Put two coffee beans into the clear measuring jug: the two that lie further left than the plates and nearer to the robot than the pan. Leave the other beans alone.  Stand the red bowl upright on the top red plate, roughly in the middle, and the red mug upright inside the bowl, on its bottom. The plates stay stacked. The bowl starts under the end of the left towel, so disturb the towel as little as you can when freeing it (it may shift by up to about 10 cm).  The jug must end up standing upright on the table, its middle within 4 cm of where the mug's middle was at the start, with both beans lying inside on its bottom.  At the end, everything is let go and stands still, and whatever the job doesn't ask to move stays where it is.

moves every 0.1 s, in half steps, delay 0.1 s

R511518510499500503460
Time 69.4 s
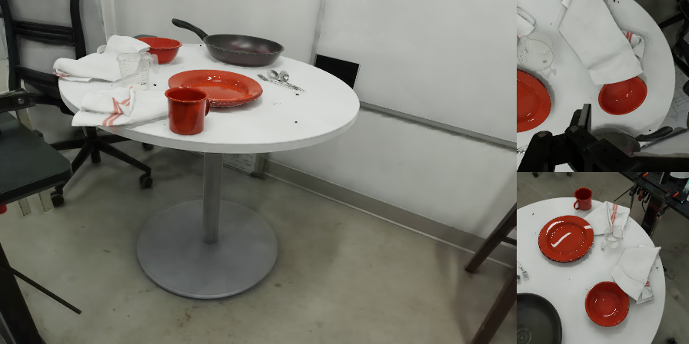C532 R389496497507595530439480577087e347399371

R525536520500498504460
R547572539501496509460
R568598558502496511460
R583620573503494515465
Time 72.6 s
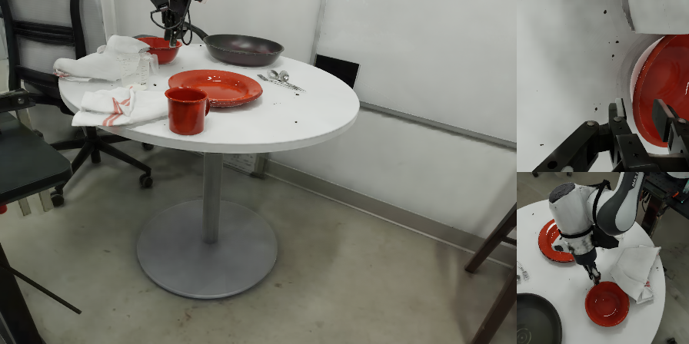C532 R436570536475592529441462571031e400453427

hold
R495516508
R489536516
R483558525
R478578536
R484572534501500497490
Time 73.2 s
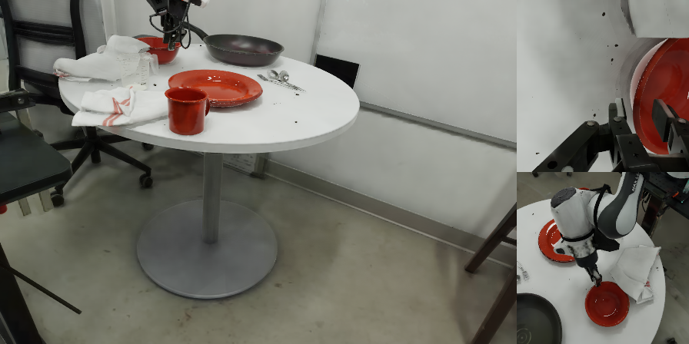C532 R434574537474592529441461571031e400455428

R492558531502502496490
R503538527501502494483
R510522520503504493492
R513512516502504492487
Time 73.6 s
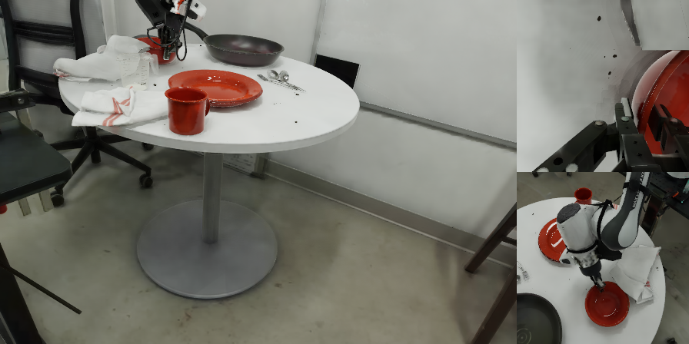C532 R431582540472592528441460570017e400463431

R512506511500504493495
R511504510500502493495
R510506508500502493500
R509506506500502493500
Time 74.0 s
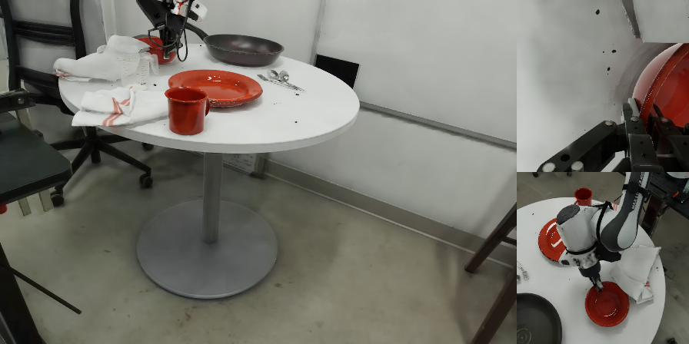C532 R431582541472592529441460570007e400464431

R508508505500502493500
R507506503
R504504500
R503502498
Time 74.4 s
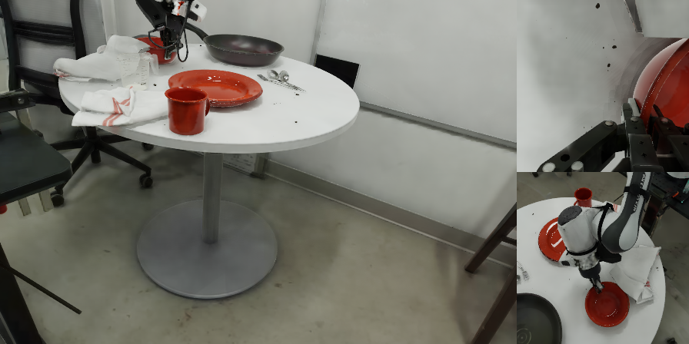C532 R432583542475592530440461570007e399464432

R503500498
R502500496498502501492
R501500497498500501492
R499498498498500501493
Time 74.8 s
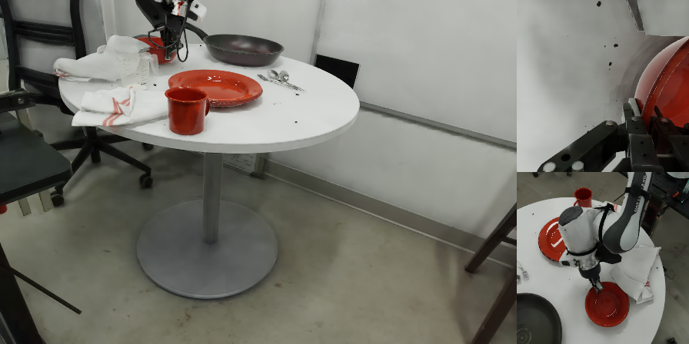C532 R432583542476592529440462571005e399464432

R499498498498500501495
R499500498498500501495
R499500498500500500495
hold
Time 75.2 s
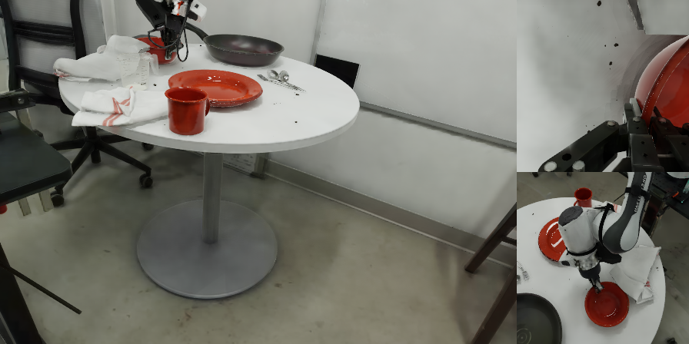C532 R432583542476593529441462571004e399465432

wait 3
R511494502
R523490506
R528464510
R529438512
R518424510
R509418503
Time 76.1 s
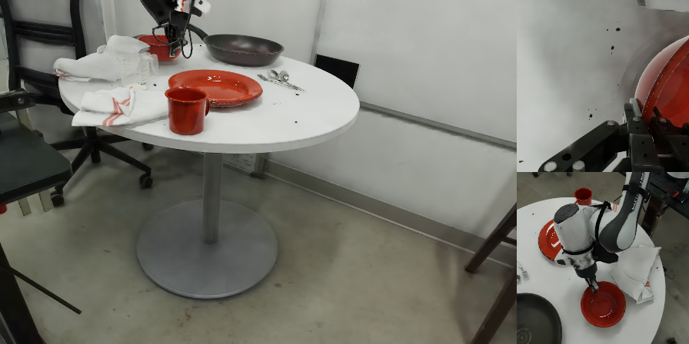C532 R436580543477593530440462571004e399464432

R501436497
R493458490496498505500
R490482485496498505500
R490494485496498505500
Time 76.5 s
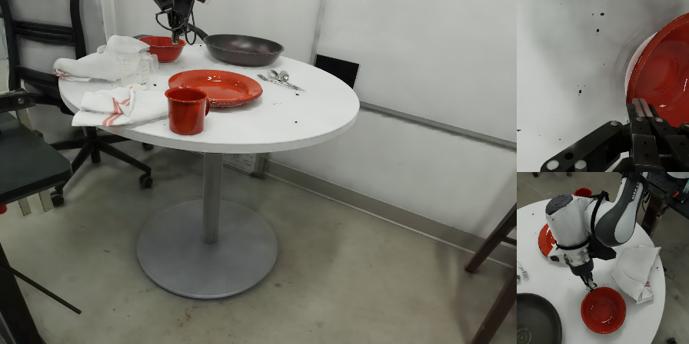C532 R438571545477592531440462571000e399461431

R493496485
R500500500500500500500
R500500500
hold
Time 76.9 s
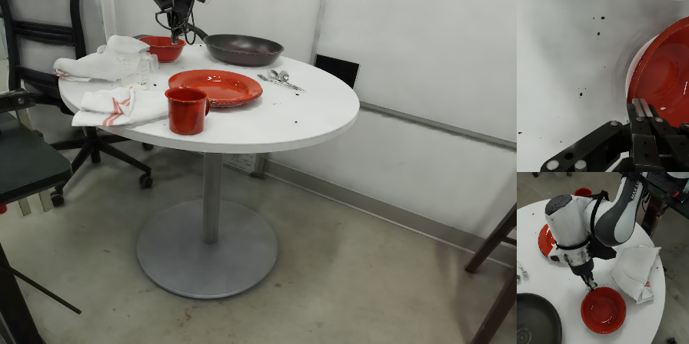C532 R438571545477593530441462571000e399461431

hold
R504480495
R510462489500500500500
R505472490498500501532
R499486487498498504532
R492496488498498504530
R491502489498498504522
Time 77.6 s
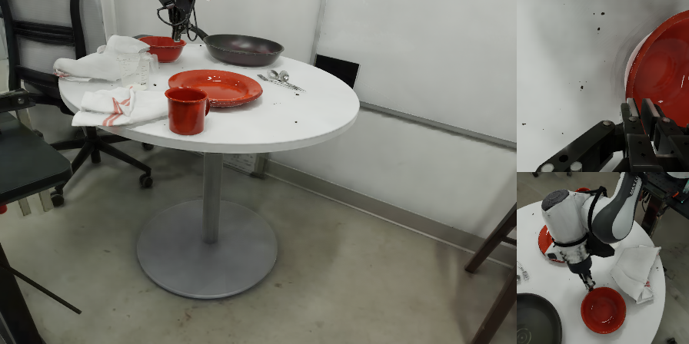C532 R439569544477592530441462571014e399460431

R491500494499498503513
R492498495
R492498495
R492498495
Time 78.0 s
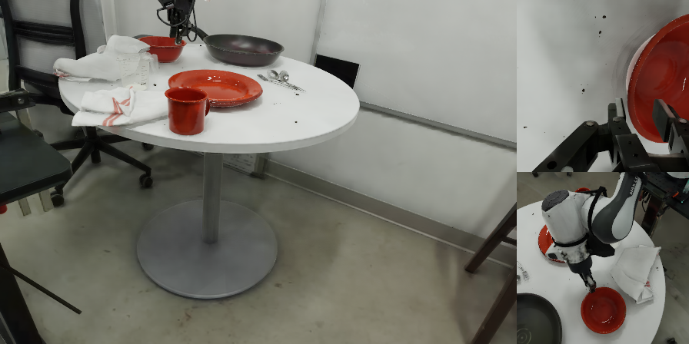C532 R439569544476593530441462571032e399460431

R495496496
R495496496
R496494498
R498494497
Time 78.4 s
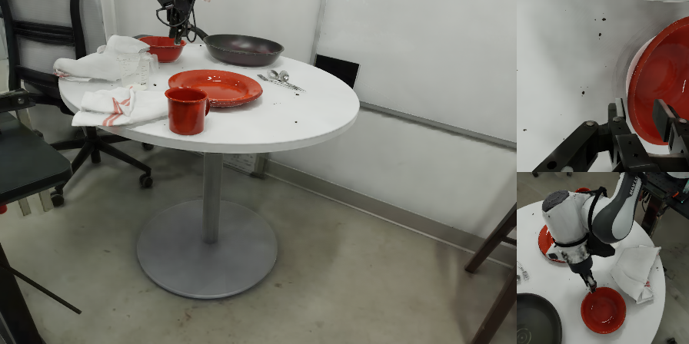C532 R438569543476592529441462571032e399460430

R499496498
hold
hold
hold
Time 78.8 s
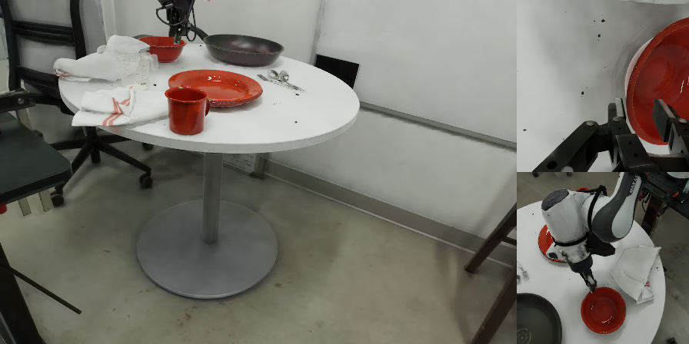C532 R438569543475592529441462571032e400459430

hold
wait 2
R494520506
R490538511
R484564520
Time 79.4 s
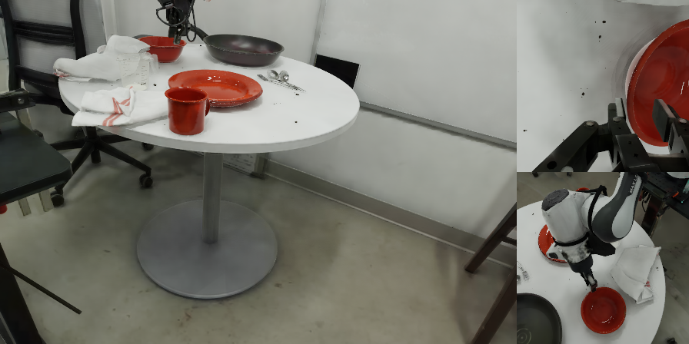C532 R438569543475592529440462571032e400459430

R482584528
R488580534502502496490
R497568540504502495490
R507548541506502494483
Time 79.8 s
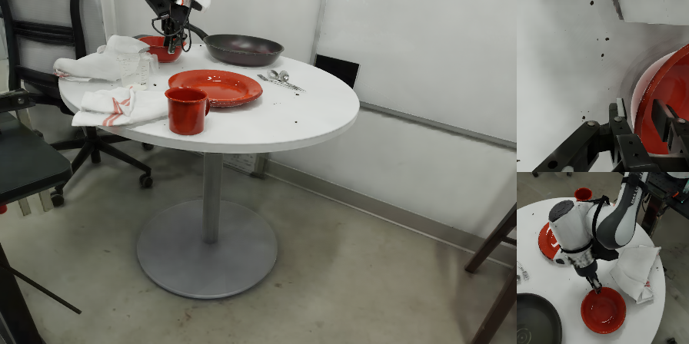C532 R433578542472592527441462571026e399463432

R514534536506504494492
R519522533505504492486
R518518529505504492494
R517516527505504492495
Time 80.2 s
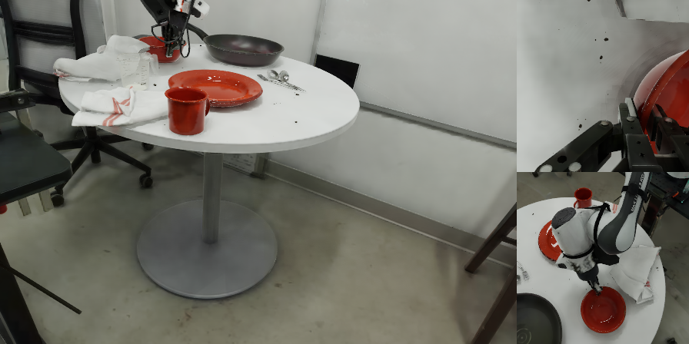C532 R433581544472592527441461571010e399467433

R513516525505502492500
R512518523503502493500
R512518523503502493500
R514516522503504493500
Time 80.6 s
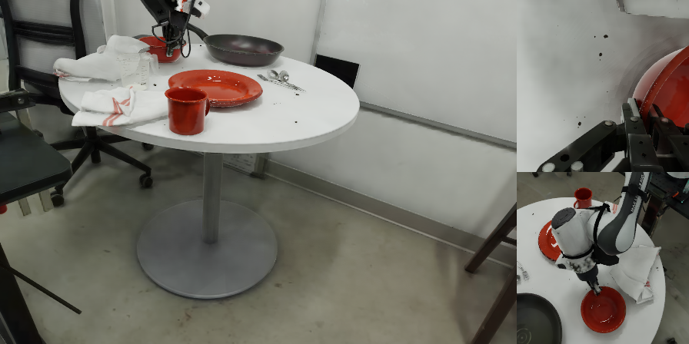C532 R433581545473592528440461570008e399468433

R514510517503504493500
R510504512
R508496505
R506494501500502500492
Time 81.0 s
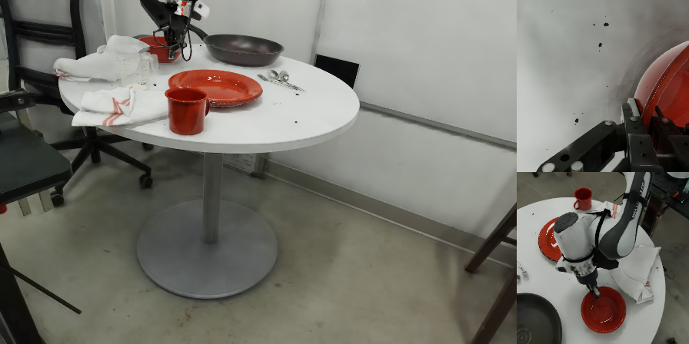C532 R434584547476592529440462570008e398472434

R503494498498502501492
R500496496498500501493
R497498495499500503495
R495498496499500503495
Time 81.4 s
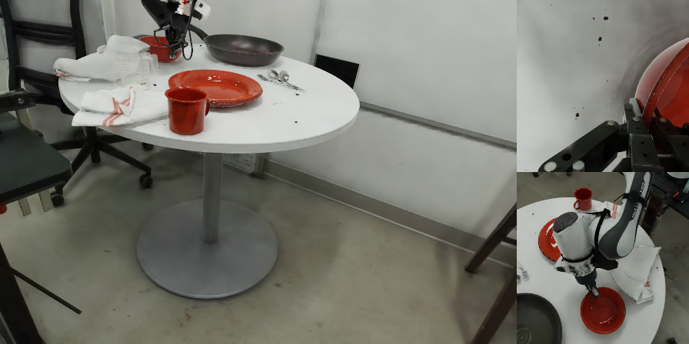C532 R435583548476593530440462571004e398471434

R495498496499500503495
R495498496
R495498496
R495498496
R495498496
R495472496
R495448496
R495424496
R494406494
R492422488
R490448485
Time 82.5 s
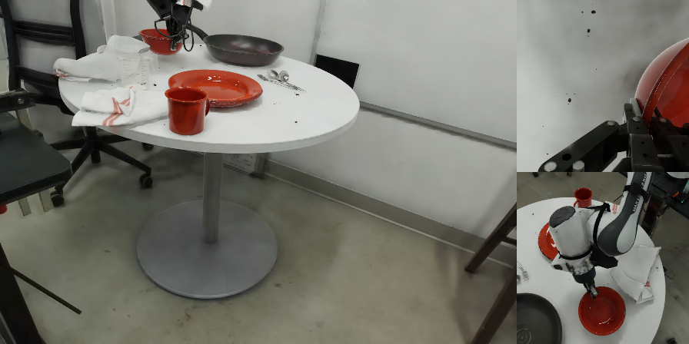C532 R436575549477592530441462571004e398468434

R489474483
R489490483
R489494486
R491492489
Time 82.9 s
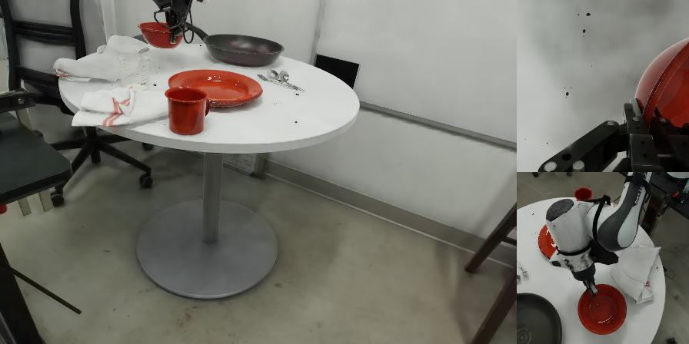C532 R435572548476592530441462571004e398464433

R494488494
R498488497
R499492498
hold
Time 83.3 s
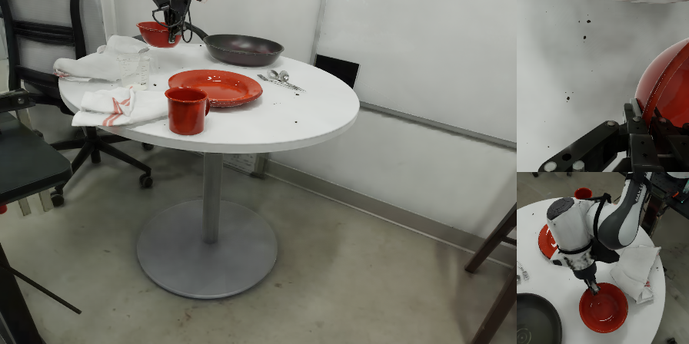C532 R434571547475592529441462571004e398462432

hold
R499504503
R500502504
R502502506
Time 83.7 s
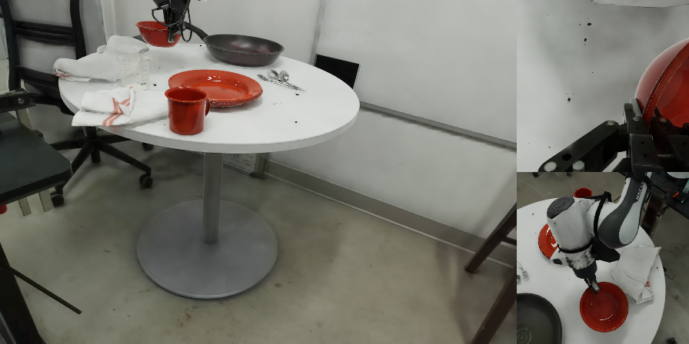C532 R434570546475593529441462571004e398461432

R503502505
R503502505
R503502505
R503502505
R503502505
R512482492
R523464480
R549462440
R569464403
R582476369
R587486351
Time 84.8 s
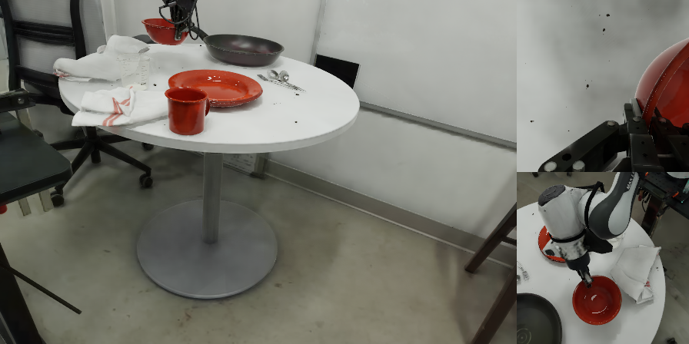C532 R443567540476592530441462571004e401457428

R584492346
R578496348
R576496351
R573494355
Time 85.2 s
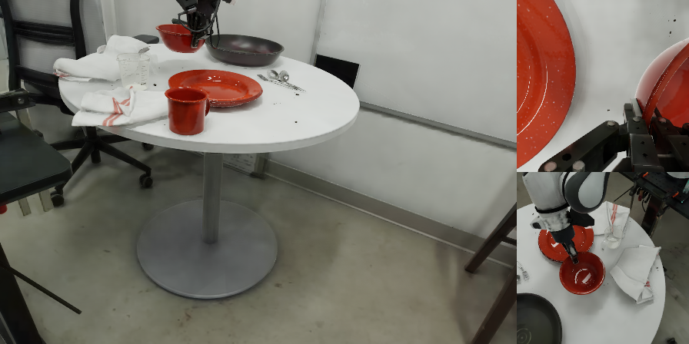C532 R459567518475592530441461571004e409450417

R575492359
R577492360
R577492360
R575492361
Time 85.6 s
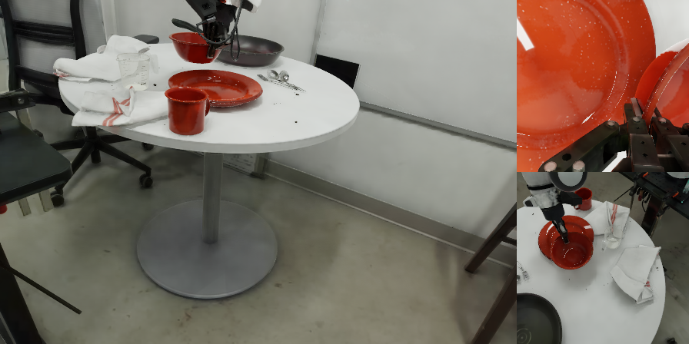C532 R474567497477592530441462571004e414446407

R573500362
R573506365
R549534402498496504495
R526562440498496504495
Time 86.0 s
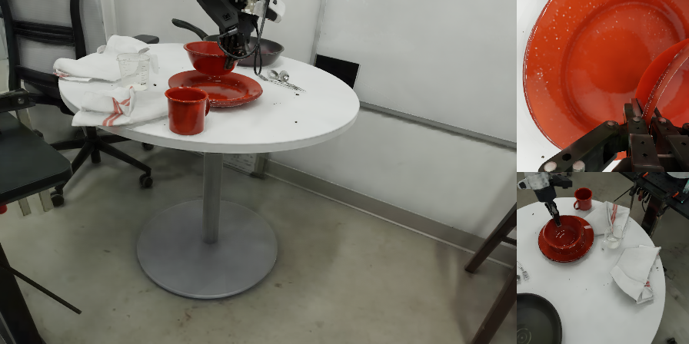C532 R488569476477592531441462571004e419446398

R504564481498496504495
R495558503
R501540513
R511524514
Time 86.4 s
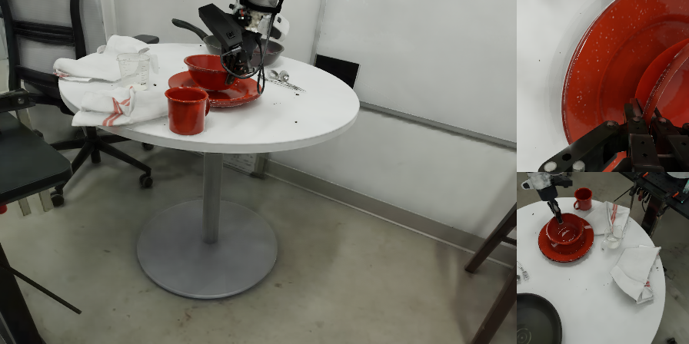C532 R488576469474592530442461571004e421449396

R515516512
R516512511
R515512509
R515510509
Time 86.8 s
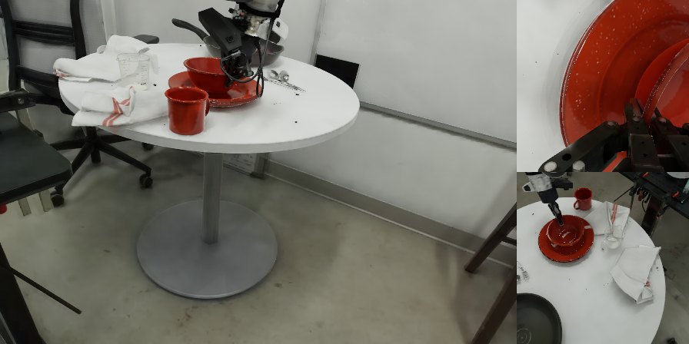C532 R488578470474592530442460571004e422451397

R514510507
R513510509
R512510507
R509508503
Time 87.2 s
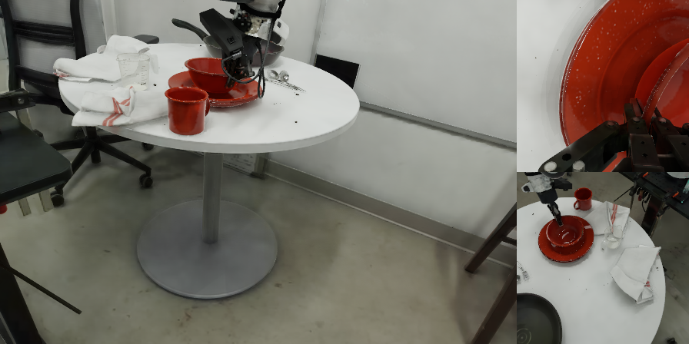C532 R489578471475592530441461571004e422451397

R506506501
R503502498
hold
R500498496
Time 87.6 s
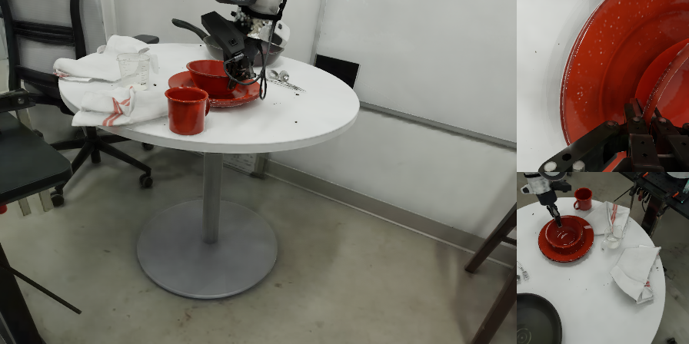C532 R489579471475592530441461571004e422453398

R498498497
R498498497
R498498497
R496498498
R496498498
R496498498
R496498498
R496498498500500500521
R496498498500500500521
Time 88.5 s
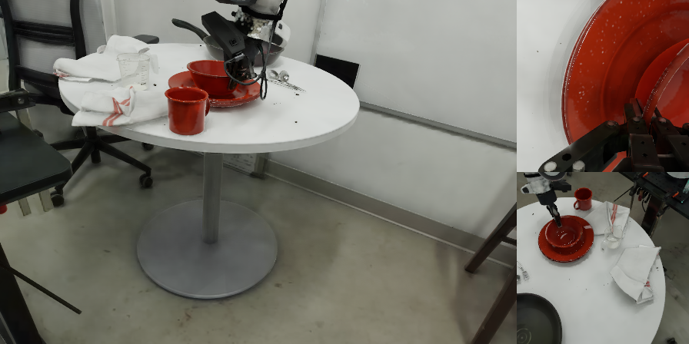C532 R490579471475592530441462571005e422453398

R496498498500500500521
R496498498500500500512
R496498498
R496498498
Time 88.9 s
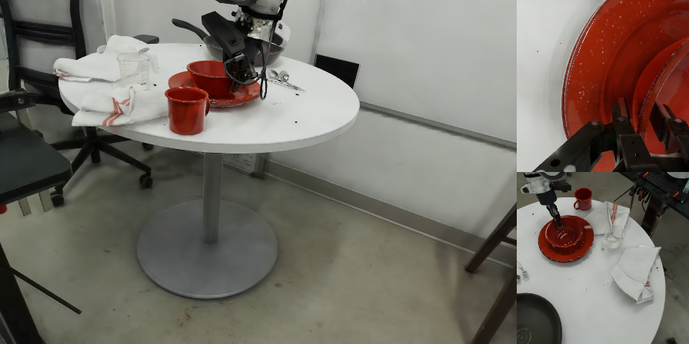C532 R490579471475592530441462571026e422453398

R496498498
hold
hold
hold
